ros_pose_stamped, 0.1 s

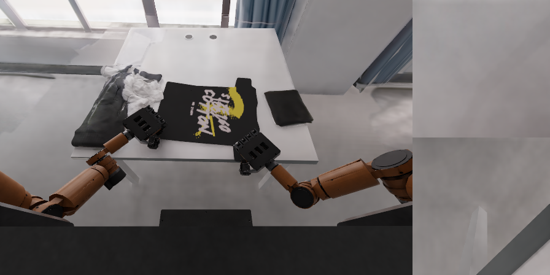R 477 -183 6, 8 -5 -100, -100 3 -9, 15, tips -97 -81 142, -86 -96 133, -59 -110 135, -37 -90 42, -18 -109 36. L 607 247 9, 9 4 -100, 99 -11 9, 11, tips -95 82 141, -85 97 135, -54 104 134, -37 91 43, -18 109 35. Base. Head 0 58. Camera 100 -1 794, 53 0 -85, 0 -100 0
right_pose: {position: {x: 0.4771, y: -0.1826, z: 0.0063}, orientation: {x: -0.696, y: 0.717, z: -0.046, w: 0.014}}
right_gripper: {position: 0.0151}
right_thumb: {thumb_x: -0.0966, thumb_y: -0.0806, thumb_z: 0.1421}
right_index: {index_x: -0.0857, index_y: -0.0964, index_z: 0.1334}
right_middle: {middle_x: -0.0586, middle_y: -0.1099, middle_z: 0.1351}
right_ring: {ring_x: -0.0374, ring_y: -0.0903, ring_z: 0.0422}
right_little: {little_x: -0.0185, little_y: -0.1088, little_z: 0.0356}
left_pose: {position: {x: 0.6068, y: 0.2466, z: 0.0089}, orientation: {x: 0.742, y: 0.668, z: 0.047, w: 0.016}}
left_gripper: {position: 0.0108}
left_thumb: {thumb_x: -0.0951, thumb_y: 0.0816, thumb_z: 0.1410}
left_index: {index_x: -0.0848, index_y: 0.0965, index_z: 0.1349}
left_middle: {middle_x: -0.0537, middle_y: 0.1036, middle_z: 0.1339}
left_ring: {ring_x: -0.0370, ring_y: 0.0907, ring_z: 0.0426}
left_little: {little_x: -0.0184, little_y: 0.1092, little_z: 0.0354}
base: {forward: 0.0000, left: 0.0000, turn_left: 0.000}
head: {pan: 0.000, tilt: 1.011}

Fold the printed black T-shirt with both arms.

right_pose: {position: {x: 0.4766, y: -0.1824, z: 0.0059}, orientation: {x: -0.695, y: 0.717, z: -0.047, w: 0.015}}
right_gripper: {position: 0.0063}
right_thumb: {thumb_x: -0.0966, thumb_y: -0.0803, thumb_z: 0.1424}
right_index: {index_x: -0.0858, index_y: -0.0962, index_z: 0.1325}
right_middle: {middle_x: -0.0534, middle_y: -0.1016, middle_z: 0.1312}
right_ring: {ring_x: -0.0375, ring_y: -0.0905, ring_z: 0.0421}
right_little: {little_x: -0.0186, little_y: -0.1089, little_z: 0.0354}
left_pose: {position: {x: 0.6062, y: 0.2468, z: 0.0081}, orientation: {x: 0.741, y: 0.669, z: 0.047, w: 0.016}}
left_gripper: {position: 0.0000}
left_thumb: {thumb_x: -0.0967, thumb_y: 0.0837, thumb_z: 0.1386}
left_index: {index_x: -0.0872, index_y: 0.0973, index_z: 0.1292}
left_middle: {middle_x: -0.0437, middle_y: 0.0840, middle_z: 0.1174}
left_ring: {ring_x: -0.0373, ring_y: 0.0908, ring_z: 0.0421}
left_little: {little_x: -0.0185, little_y: 0.1093, little_z: 0.0352}
